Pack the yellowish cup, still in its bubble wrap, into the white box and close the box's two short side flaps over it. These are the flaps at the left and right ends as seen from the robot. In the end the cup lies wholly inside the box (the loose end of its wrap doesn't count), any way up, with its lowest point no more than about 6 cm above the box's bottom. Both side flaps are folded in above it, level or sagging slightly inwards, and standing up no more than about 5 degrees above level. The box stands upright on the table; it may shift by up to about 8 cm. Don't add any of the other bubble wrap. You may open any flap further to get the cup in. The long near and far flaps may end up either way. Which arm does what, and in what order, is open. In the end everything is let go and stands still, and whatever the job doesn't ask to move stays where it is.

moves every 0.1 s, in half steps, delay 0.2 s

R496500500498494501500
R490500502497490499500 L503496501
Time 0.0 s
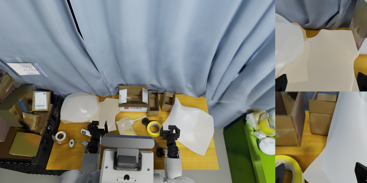C561 R559816361503540591600499497089e547800203 L435814368504537593600499496089e434800209

R482500504493478499500 L503494501
R476498504490466498500 L501494502
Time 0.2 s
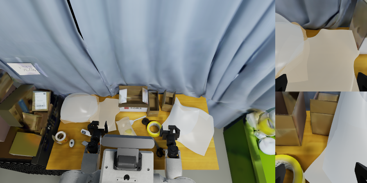C561 R558817361501541591600499499089e548799203 L435814368504537593600499496089e434800209

R468496506487454495500
R463492510486446493500
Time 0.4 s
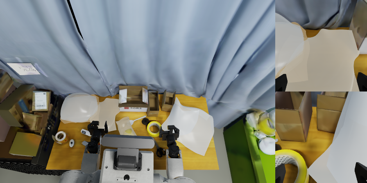C561 R555818360492545589600500509089e553799203 L435814368504537593600499496089e434800209

R457492511485438491500e657488568
R451494509483430490500e670478586
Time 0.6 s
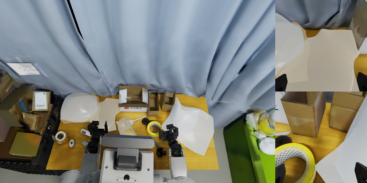C561 R552818360480549585597500523089e563799205 L435814368504537593600499496089e434800209

R448498506480424485500e682468609
R446496507480418480500e689456634
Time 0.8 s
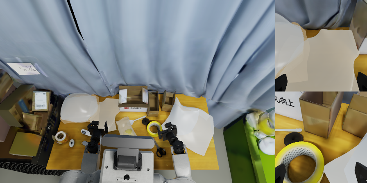C561 R548817360467552579592500539089e574798209 L435814368504537593600499496089e434800209

R443496506479410479500e691444658
R443496504480404474500e685434682
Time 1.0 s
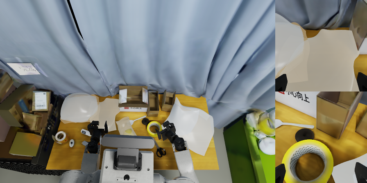C561 R544817360456556570585500553089e585797215 L435814368504537593600499496089e434800209

R445496505482400469500e671424702
R448496506482396464500e652420717
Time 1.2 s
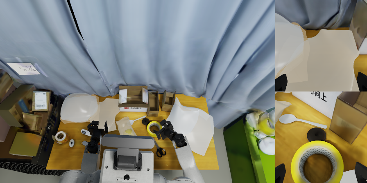C561 R538818360446559559574500567089e594795223 L435814368504537593600499496089e434800209

R450496507485392461500e626418728
R450498505487384457500e601420740
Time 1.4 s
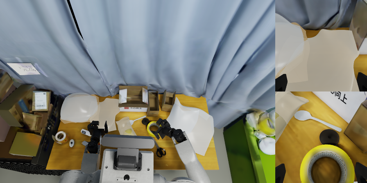C561 R533818359438563547561501580089e603792232 L435814368504537593600499496089e434800209

R454498505489386457500e578424732
R466498507492394458500e562430716
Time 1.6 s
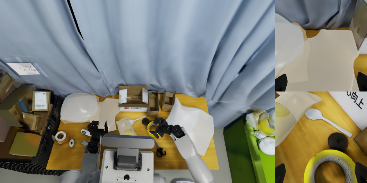C561 R529817359434566535548500588089e608790241 L435814368504537593600499496089e434800209

R470500507494394457500e543432713
R480500509496402458500e533438696
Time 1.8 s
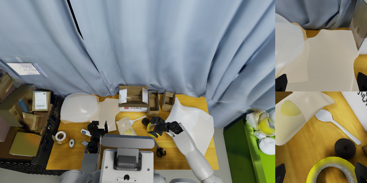C561 R525817359432569525534500594089e611788249 L435814368504537593600499496089e434800209

R477500512500400456500e516442697
R484500514501410458500e506448675
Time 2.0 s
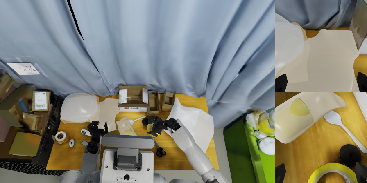C561 R521818359432572515520499598089e612787257 L435814368504537593600499496089e434800209

R477500517505402456500e489450685
R468500521508394455500e471450695
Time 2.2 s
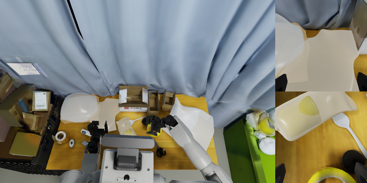C561 R519818358434575505506499600089e613785265 L435814368504537593600499496089e434800209

R457500526513386455500e457448701
R448500530519380454500e441444706
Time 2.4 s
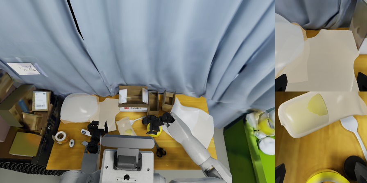C561 R517819358438578495490499600089e613783272 L435814368504537593600499496089e434800209

R438502532523372453500e429440709
R435502536527366453500e421434711
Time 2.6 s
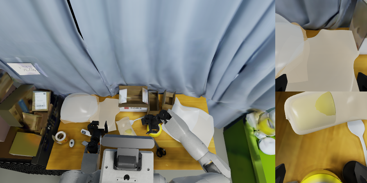C561 R515819358444582487475498597089e612781280 L435814368504537593600499496089e434800209

R433502541532362455500e413426708
R430502544538358457500e409420703
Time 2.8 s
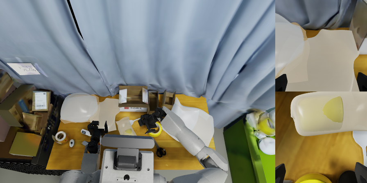C561 R511820357451584479458498591089e610780288 L435814368504537593600499496089e434800209

R427500548543356459500e406414696
R424500550546356462500e405410685
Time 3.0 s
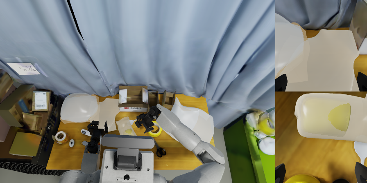C561 R508821358459587473441497580089e606778296 L435814368504537593600499496089e434800209

R423500552549356467500e405408674
R421498553551356473500e407406660
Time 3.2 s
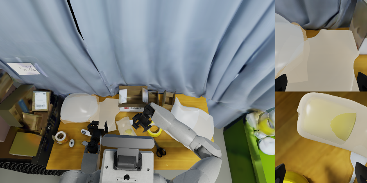C561 R504822358469591471424496565089e603775304 L435814368504537593600499496089e434800209

R418498552551360477500e413406644
R419496549550366484500e420410626
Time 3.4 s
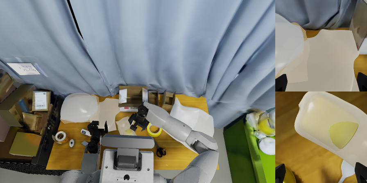C561 R499823359480594472411495545089e599772312 L435814368504537593600499496089e434800209

R418494548548374489500e427418607
R428490541540396495500e442428585
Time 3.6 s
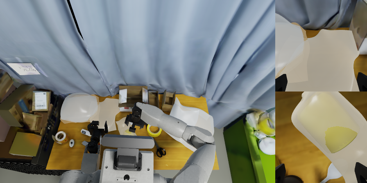C561 R495824361491597477402495518089e594768320 L435814368504537593600499496089e434800209

R440488533530418499500e457444561
R461484526518454501500
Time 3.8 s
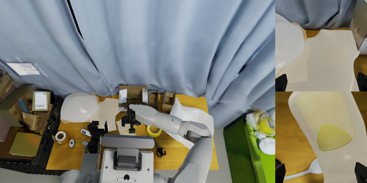C561 R489825363498599488401496484089e589762327 L435814368504537593600499496089e434800209

R478486519510480502500
R494494511504494500500
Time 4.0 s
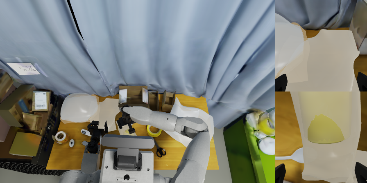C561 R483825365500600496409498459089e586758332 L435814368504537593600499496089e434800209

R499496507e497488508
R500498504e497488508
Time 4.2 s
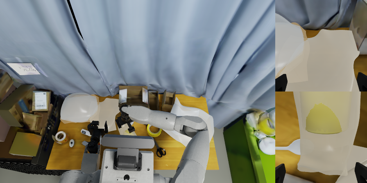C561 R482824366499600498411498455089e585757333 L435814368504537593600499496089e434800209

R499496507
R496492511
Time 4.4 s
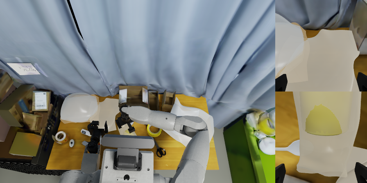C561 R482824366499600498411498454089e585757333 L435814368504537593600499496089e434800209

R499494507
hold
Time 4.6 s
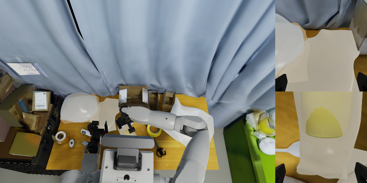C561 R482825366500600498411499454089e585756333 L435814368504537593600499496089e434800209

hold
hold
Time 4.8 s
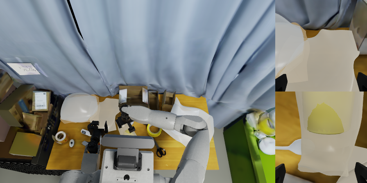C561 R482824367500600498411499454089e585756334 L435814368504537593600499496089e434800209

hold
R495508502
R491518504500498500500
R480540509502494499500
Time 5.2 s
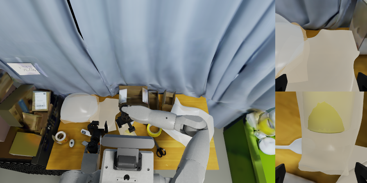C561 R482824367500600499411499454089e585756334 L435814368504537593600499496089e434800209

R473556508500492500500
R475568503497494499500
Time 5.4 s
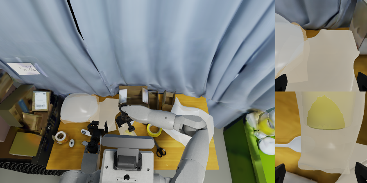C561 R481825369499600500411500454089e583757334 L435814368504537593600499496089e434800209

R478568501
R487560506e473516499
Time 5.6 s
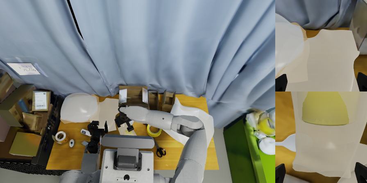C561 R479831370499600500412500452089e580759334 L435814368504537593600499496089e434800209

R493556503e479512498
R495538504
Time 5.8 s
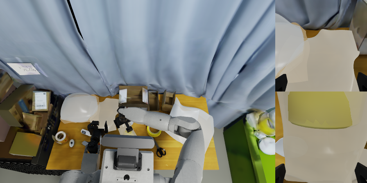C561 R477837371500600500413499451089e577762333 L435814368504537593600499496089e434800209

R496522506
R496510500
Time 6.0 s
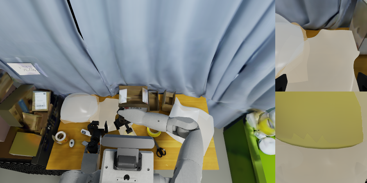C561 R477843371500600499413500451089e575763333 L435814368504537593600499496089e434800209

R498506496
R498504496
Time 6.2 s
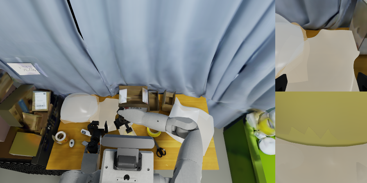C561 R477844372500600500413500451089e574763333 L435814368504537593600499496089e434800209

R498504496
R498504496
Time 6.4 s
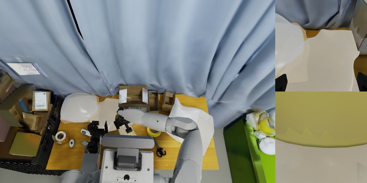C561 R476845372500600499413500451089e574763333 L435814368504537593600499496089e434800209

R500502496
hold
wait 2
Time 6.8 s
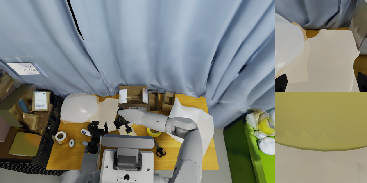C561 R476845372500600499413500451089e574763333 L435814368504537593600499496089e434800209

R500500500500498500460
R500500500500498500460
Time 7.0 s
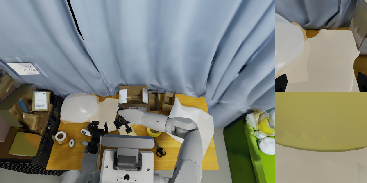C561 R476845372500600499413500451089e574763333 L435814368504537593600499496089e434800209

R500500500500500500460
R500500500500500500460
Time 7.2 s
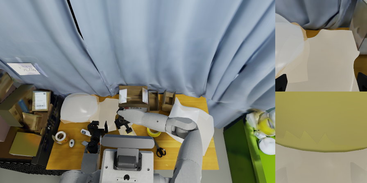C561 R476845372500600499413500450068e574764333 L435814368504537593600499496089e434800209

R500500500500500500460
R500500500500500500460
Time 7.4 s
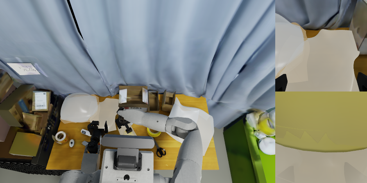C561 R476845372500600499413500450061e574764333 L435814368504537593600499496089e434800209

hold
hold
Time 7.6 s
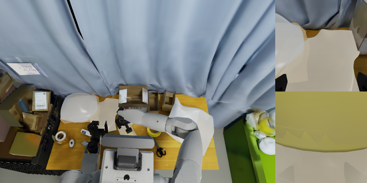C561 R476845372500600499413500450061e574764333 L435814368504537593600499496089e434800209

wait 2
R505492496
R505484491
R511462480
R520444471
